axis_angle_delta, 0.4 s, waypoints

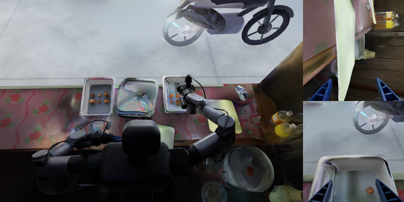R 583 -330 240, 88 0 -48, 1 -100 0, 60. L 210 107 109, 10 -96 -28, -3 -28 96, 60. Camera -139 -49 1292, 48 -3 -88, -3 -100 2

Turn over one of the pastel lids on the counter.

right gripper: 6.0
left position: 0.3 -6.2 -3.6; rotation: -1.00 0.03 -0.02 5.4; gripper: 6.0
